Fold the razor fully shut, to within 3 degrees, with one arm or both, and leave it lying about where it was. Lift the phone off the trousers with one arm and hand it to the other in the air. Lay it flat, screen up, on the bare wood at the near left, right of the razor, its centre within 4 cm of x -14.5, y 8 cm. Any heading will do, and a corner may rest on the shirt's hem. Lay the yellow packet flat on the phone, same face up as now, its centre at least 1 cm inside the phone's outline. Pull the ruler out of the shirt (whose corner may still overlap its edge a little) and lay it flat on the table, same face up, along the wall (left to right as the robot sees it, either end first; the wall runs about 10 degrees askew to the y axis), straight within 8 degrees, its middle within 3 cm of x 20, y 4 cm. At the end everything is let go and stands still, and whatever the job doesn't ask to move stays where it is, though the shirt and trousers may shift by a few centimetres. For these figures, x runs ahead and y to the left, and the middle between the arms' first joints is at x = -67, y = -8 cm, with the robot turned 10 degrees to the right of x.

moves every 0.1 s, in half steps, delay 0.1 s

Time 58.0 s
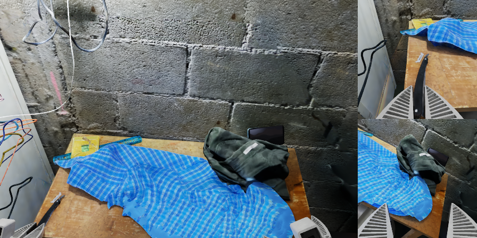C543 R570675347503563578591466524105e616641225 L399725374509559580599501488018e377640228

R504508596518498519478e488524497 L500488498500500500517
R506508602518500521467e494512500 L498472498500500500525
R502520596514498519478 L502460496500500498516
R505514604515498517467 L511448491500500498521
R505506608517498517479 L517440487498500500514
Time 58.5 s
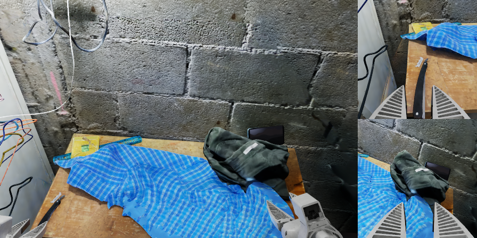C543 R571679371493552585595478522046e614646227 L399719374509559580599501488050e376637226

R503500610509496513477 L521442484498500500518
R501494612503494510489 L523450484500500498512
R501482602498494504490 L515474491500500498506
R501474588496496500500e523468604 L506492498
R500470576496496496495e510484594
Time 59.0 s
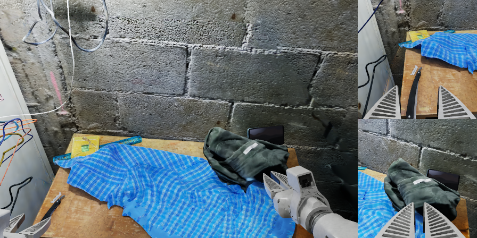C543 R569685394484551585596488525014e619642246 L403709371509560580599501488069e377634222

R502460574496496498500
R504454576498496498500 L500496502
R504456576498496498500e473538591 L500496502
R497460583496496500500e459544606
R485478584490494503500
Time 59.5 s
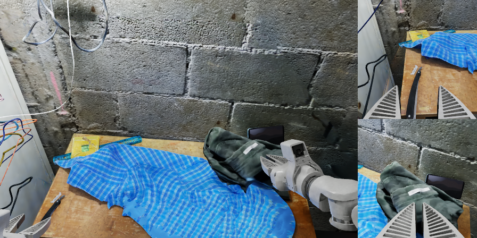C543 R569683409482558579595489530011e617643267 L403709371509560580599501488069e377634222

R486476596490494503489
R489476603490496503489
R487488589496496502500
R488496575
R490510553
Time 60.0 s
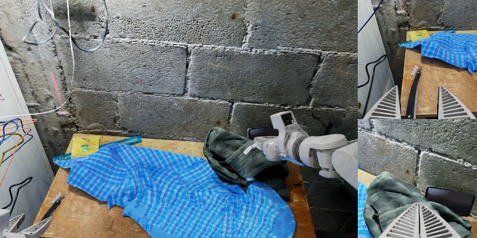C543 R567685429478565573594493535000e606646292 L403708371509560580599500488069e377634222

R491510541
R494504523
R495498510
R498498504
hold
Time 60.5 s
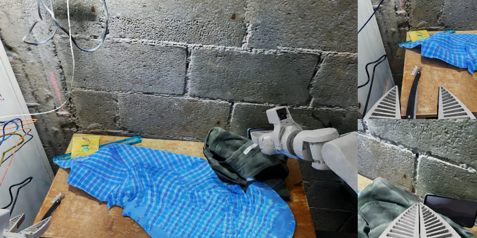C543 R566686436478564574594493535000e602646297 L403708371509560580599500488069e377634222

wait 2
R495508510498502500500
R492514521
R491520531
R489522537500504500500
R487520537
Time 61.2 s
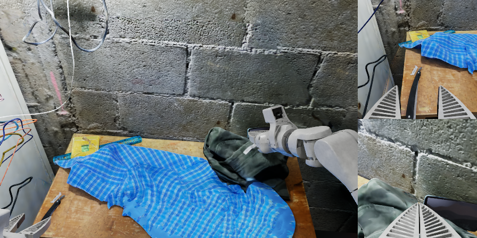C543 R565690440479565573594493533000e599647300 L403708371509560580599500488069e377634222

R487518533
R490514525
R492510521
R497510506
R499510492
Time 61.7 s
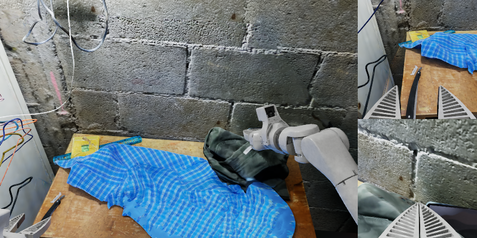C543 R563695447479565573594493532000e594647304 L403708371509560580599500488069e377634222

R502514482
R506514477
R508514475
R510514473
R510512473
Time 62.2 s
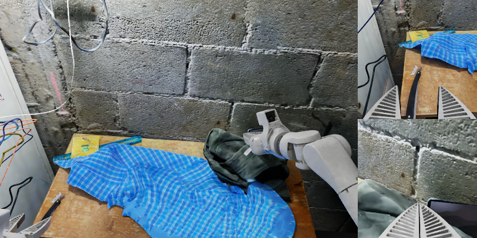C543 R563696444479564574594493533000e596649302 L403708371509560580599500488069e377634222

R512512471
R510512473
R510512475
R508510479
R509510483
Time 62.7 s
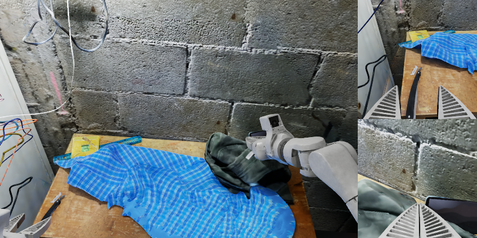C543 R565696439479563574594493533000e599650297 L403708371509560580599500488069e377634222

R507502487
R505494490
R505480488
R505468488
R509460483
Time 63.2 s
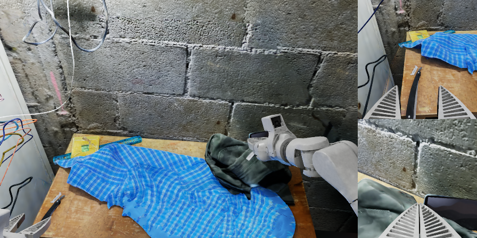C543 R565694436479565573594493533000e600649296 L403708371509560580599500488069e377634222

R512456481
R512462481
R510472481
R507486487
R505496494
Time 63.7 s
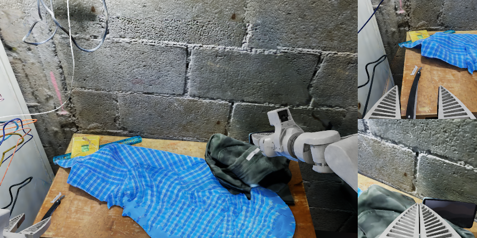C543 R567685432479564574594493533000e603647295 L403708371509560580599500488069e377634222

R504500496
R504498498
hold
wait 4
R495512508
R489524517500498500500
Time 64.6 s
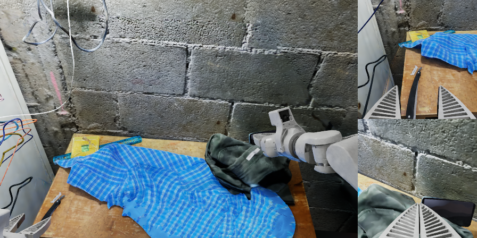C543 R567685432479565574594493532000e603647295 L403708371509560580599500488069e377634222

R482536528
R481534536502496502500
R485530535
R493524533
R504514526
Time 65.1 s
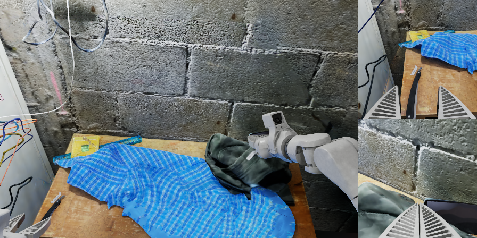C543 R565693438478564573594493534000e600648297 L403708371509560580599500488069e377634222

R514508519
R521506514
R523506512
R527506510
R531506509
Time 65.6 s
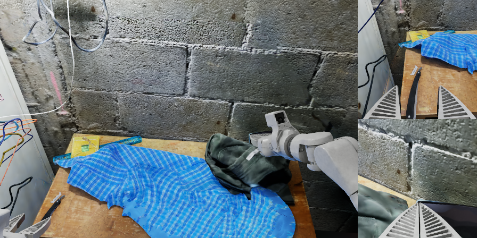C543 R569696442477564573594494534000e599648299 L403708371509560580599500488069e377634222

R529506510
R527504510
R519502508
R512502505
R504506496
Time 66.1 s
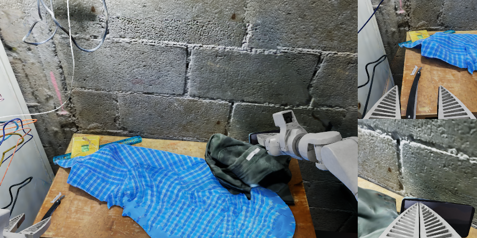C543 R575697444478564573594494534000e600647299 L403708371509560580599500488069e377634222

R501512488
R498518480
R498518478
R500514478
R502512478
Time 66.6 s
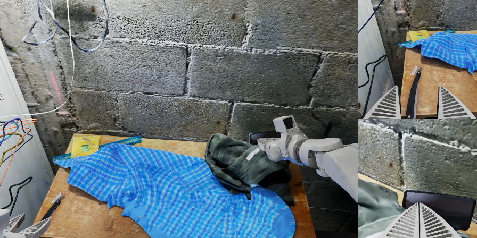C543 R575699440478564574594493534000e602648296 L403708371509560580599500488069e377634222

R503510484
R503508488
R507488491503492486500
R511470491506484473500
R530462496513472459514
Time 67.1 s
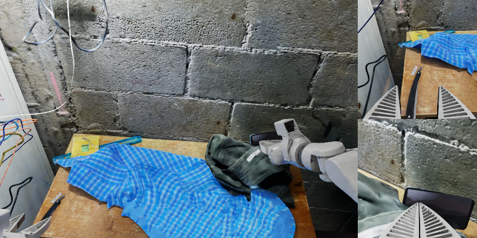C543 R577698437479564574592487537000e605647293 L403708371509560580599500488069e377634222

R550460504518464448509
R571470510521460438518
R584478515523458434511
R588488515523456434519
R594494514523456434514
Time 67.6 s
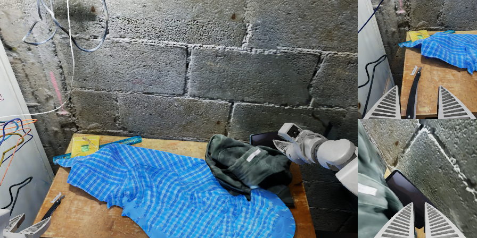C543 R592693439486560578556439557021e612640287 L403708371509560580599500488069e377634222

R583504513519462440525
R571512510516466449519
R551520512513474461533
R537530511510480471525
R519532508506484479529
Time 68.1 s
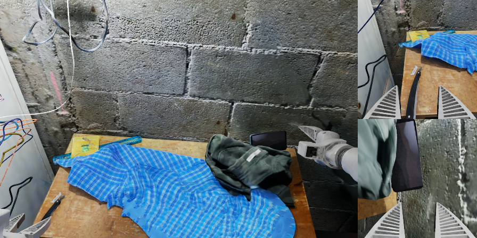C543 R610694442489554584507417555058e614639285 L403708371509560580599500488069e377634222

R515528507505488484518
R506516503503492492510
R500508500
R498504500
R496504500
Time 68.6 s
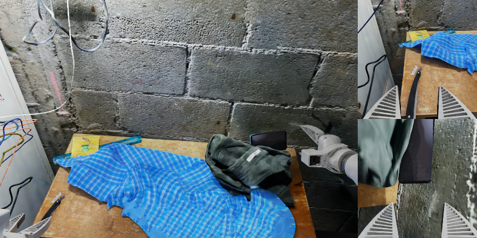C543 R614698444488551585494414551086e612641287 L403708371509560580599500488069e377634222

R496506498
R498504498
hold
hold
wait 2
R484492495493512515487
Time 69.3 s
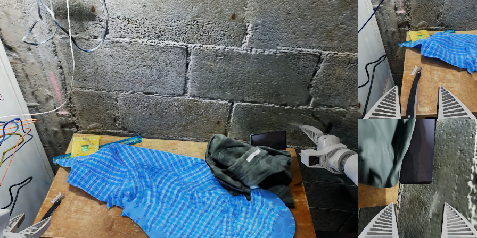C543 R613699444488552585493414551087e612641287 L403708371509560580599500488069e377634222

R467484491489522531487
R453472486484530548472
R446474478481536556479
R438470477479540560470
R438476475477540560481
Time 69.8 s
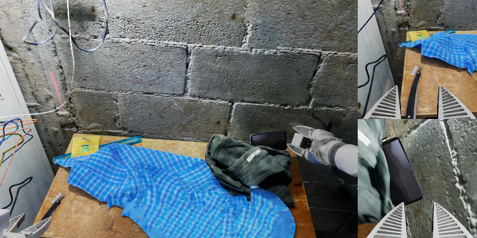C543 R604693442487556582530424557050e613639286 L403708371509560580599500488069e377634222

R434482479478536554478
R426488482482532550488
R420496485484528546487
R418504485483526542495e466534527
R415506487485526539494e458540530
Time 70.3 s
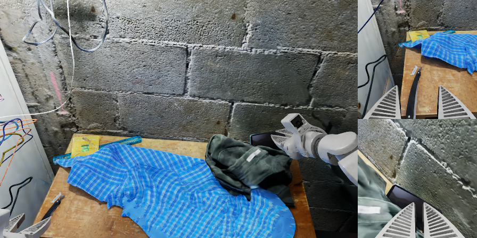C543 R585687437482562576579463548011e610641290 L403708371509560580599500488069e377634222

R408520482483524540500
R422518484485518533493
R437510489488516527500
R467508493493510515500
R485510493497502506500
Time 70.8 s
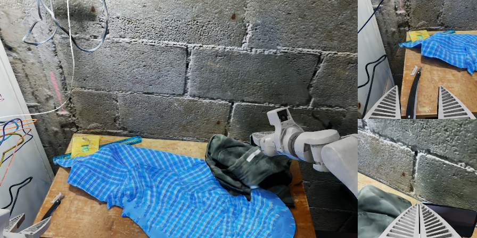C543 R567688435478564574593492535000e601648296 L403708371509560580599500488069e377634222

R500504496
hold
hold
hold
hold
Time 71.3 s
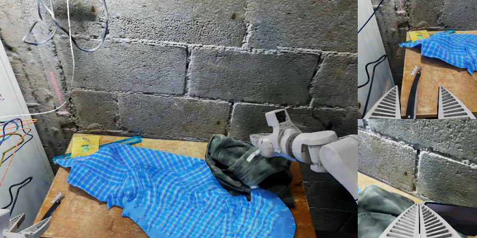C543 R566689435478564573594493535000e600649297 L403708371509560580599500488069e377634222

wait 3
R495512506
R487522515
R484534519
R482530526
R492520523
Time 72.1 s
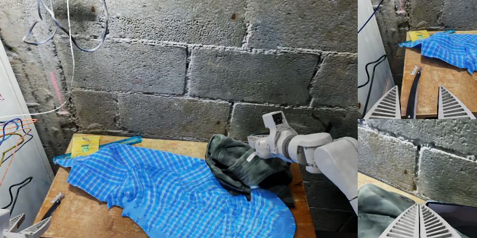C543 R565693437477565573594494534000e598650298 L403708371509560580599500488069e377634222

R500512518
R515508515
R521506510
R527504510
R533506509
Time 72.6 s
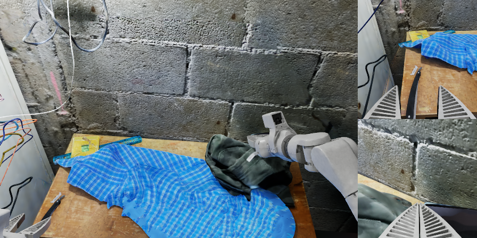C543 R566696441476564573594495535000e597650299 L403708371509560580599500488069e377634222

R535508509
R535510509
R533508509
R531508507
R524508504
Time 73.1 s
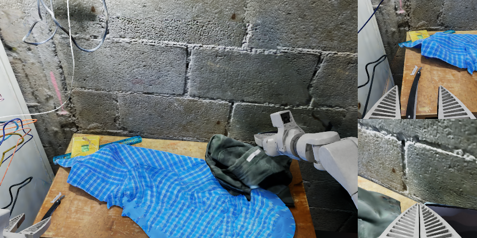C543 R573697443476564573594495535000e598648300 L403708371509560580599500488069e377634222

R516508503
R515492489503496490500
R514478477504490482500
R523470468508482471514
R531472465511476463506
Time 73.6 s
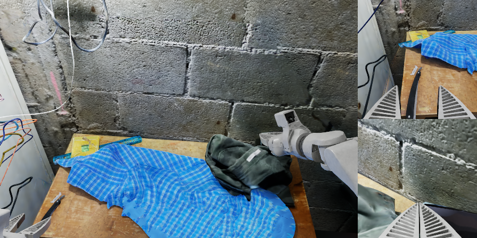C543 R577694441478564574591486539001e602646297 L403708371509560580599500488069e377634222

R553478482516470452510
R566490495518466446505
R575494508519462442517
R577496514521460438513
R582502515521460438519
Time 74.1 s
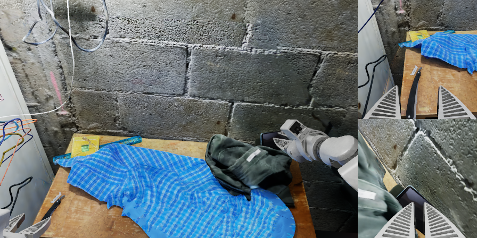C543 R592692439485561577560444557018e611641288 L403708371509560580599500488069e377634222

R577504514521460442514
R567512512518466450525
R557516513514472457519
R539520513511478467532
R525526514508482475524
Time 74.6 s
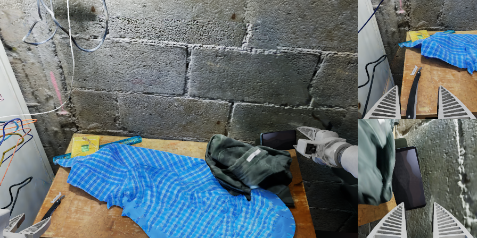C543 R609695442488555582509418557056e613640286 L403708371509560580599500488069e377634222

R517526511506486481526
R511520509505490486516
R502510506503494494508
R496502504
R496500502
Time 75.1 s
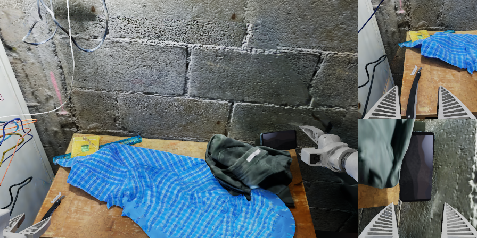C543 R614699444487554583494416553086e611641289 L403708371509560580599500488069e377634222

R496500502
R496500502
hold
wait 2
R495510508498500500500
R489520515496502502500
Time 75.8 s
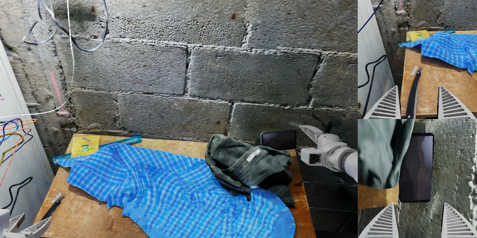C543 R613699444487553584494415553086e610642290 L403708371509560580599500488069e377634222

R482526522494502504500
R482530526494502504500
R480526526
R482520524
R486514519
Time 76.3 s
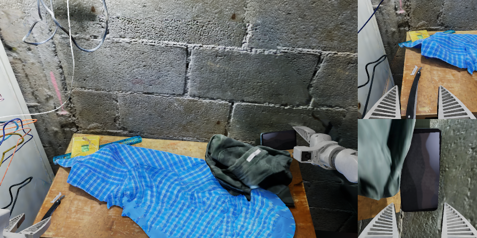C543 R610706450487556582497417556086e604644297 L403708371509560580599500488069e377634222

R487508517
R493504509500500500460
R496500504500500500460
R500500500498500500460
R500500500498500500460
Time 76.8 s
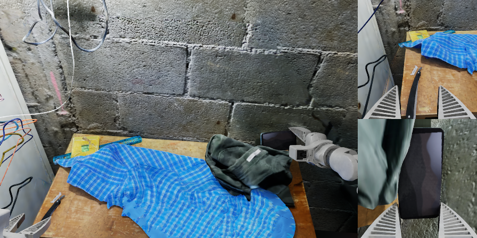C543 R609707452487556582497417556074e600644301 L403708371509560580599500488069e377634222

R500500500500500500460
hold
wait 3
R498492502
R496480504
R492458503
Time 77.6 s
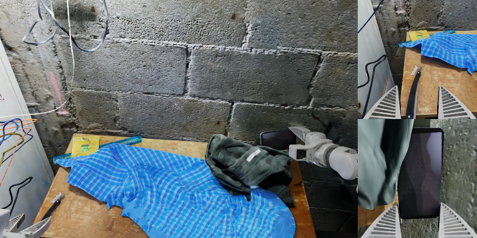C543 R608707452487556582496417556073e601644300 L403708371509560580599500488069e377634222

R490438503
R489414491
R486404477
R482400451
R480404429
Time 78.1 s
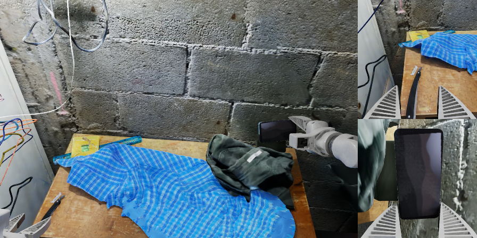C543 R603690449486556582496417556073e609639293 L403708371509560580599500488069e376634223

R464422425502498496490 L508496503502502502500
R446438428503494494490 L517494507502504504500
R415466439503486492490 L546480520509508509500
R395482449505482488490e509506467 L569468534513512517500
R382490456507482487490e500518478 L594454544518516521500
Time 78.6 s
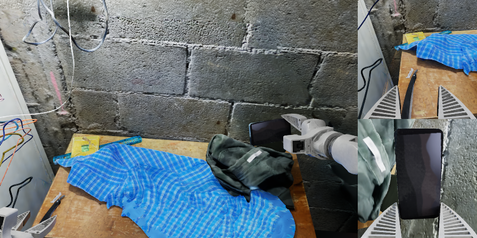C543 R587674433483554582488416553073e619632278 L408707373509558581599505485069e376635225

R373512448505480488490 L606448549522518524500
R371508451505480488490 L618446542526522528506
R376496456507480487490 L621446532528524528506
R372498455507480487490 L624450518529524530511
R370496455507480487490e479542512 L625452510529526532509
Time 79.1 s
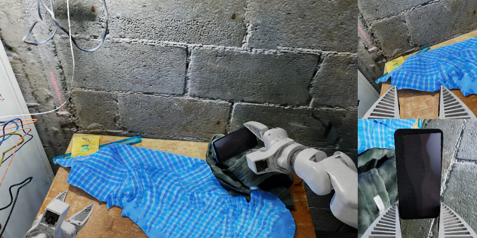C543 R556673421475552582469416544073e618636276 L436698381512544589591532472076e373638241

R372500460507480489490e471552518 L621452508529526532512
R372512462505482492490 L613454509529524530508
R383522474503486494490 L603452513529522530510
R391522487504488496490 L598448516528520528507
R400522498504490496490 L594444518528518528510
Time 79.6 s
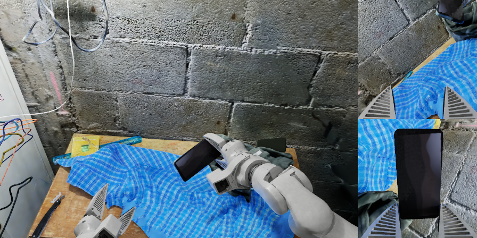C543 R526677413468550580455417534073e611647281 L465693379522530593571560464092e374643264

R404526502504492498490 L594442520528518526508
R418520505504494498490 L586446519526516522509
R432518504 L576454516522514518506
R464506507 L541470513513508511500
R488498505 L511480513506502503500
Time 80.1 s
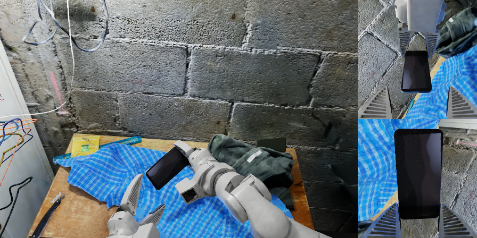C543 R507683412465549580451418529073e601655288 L486686380531519593552578467104e382654278

R502494506 L500494504
R502496504
R502496504
R502496504
R502496504
R502498504
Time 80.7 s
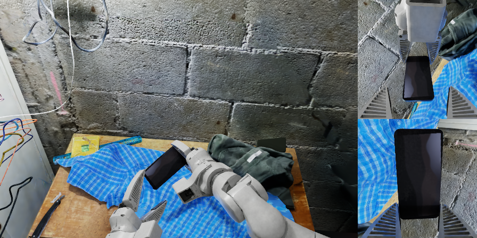C543 R506683413465549580451418529073e600656289 L487683381532517593551580469104e383654280

hold
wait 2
L505504518500500500496
L511506533
L516502549500498498490
L521500556500498498493
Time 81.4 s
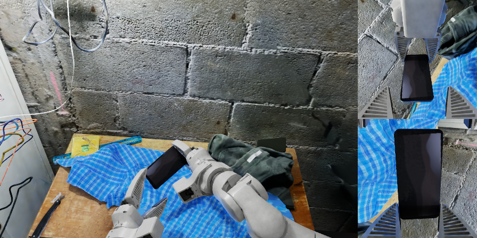C543 R506683413465549580451418529073e600656289 L488685384531517593550580468100e384655282

L519500555500498500494
L516500549
L513500535
L510498525
L507496513502502498460
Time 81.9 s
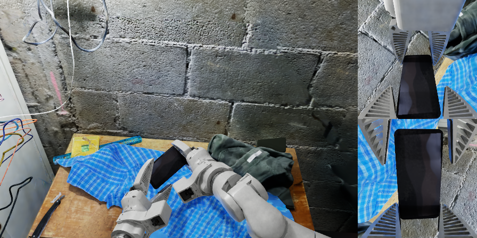C543 R506683413465549580451418530073e600656289 L492686396530518594551580469090e390659289

L504494506502502498460
L502496502500500500460
L502496502500500500460
L500496500500500500460
hold
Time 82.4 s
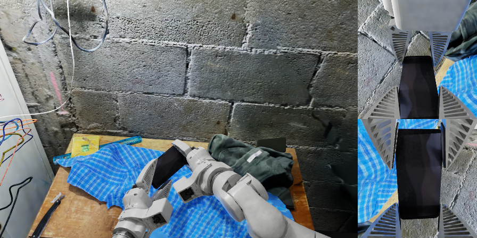C543 R506683413465549580451418530073e600656289 L493686397530518594551580469072e391659289

hold
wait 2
R500500498500498500527
R500500498500498500527
R500502498500500500525
R498502498500500500505
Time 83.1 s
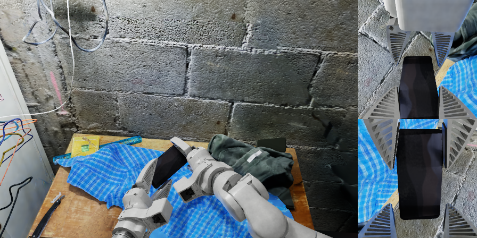C543 R506683413465549580451418529096e600656289 L493686397530517594551580469072e390659289

hold
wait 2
R515490487 L497500490
R532476477 L492496479
R561470463 L481502465498496494490
R580472451 L473508460495492490490
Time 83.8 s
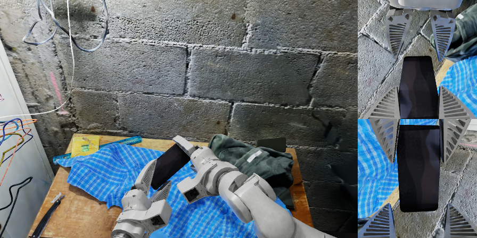C543 R508680411464549580451417529098e603654288 L492685396531517594551580469072e390659289

R601486439 L460528455486480481490
R615496434 L448542456479472470490
R600508444 L438558455475464462490
R579510459 L436564453472462458490
R550506474 L436564453470460456490
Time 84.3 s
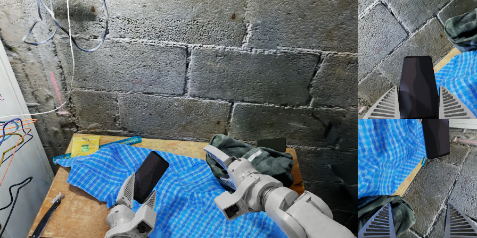C543 R531675396464548580452417529098e621636266 L477691387513524596574562475072e393667270

R537502483 L434562455470460454490
R523510482 L434562455472458456490
R520542470490500501500 L434562455472458456490e591540390
R517556466488500501500 L436562455472458456490e602532399
R520540472492500501500 L436562455472458454490
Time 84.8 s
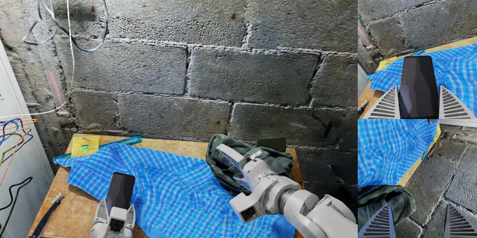C543 R538671394465547581451417526098e623631257 L458704378491545589597525497072e408678246

R512534479492500501500 L441560465477466462490
R504542482492500501500e489540483 L444556473481474469490
R504514496e485552489 L456558482488486481490
R502504500 L463558489493494493490
L476550496
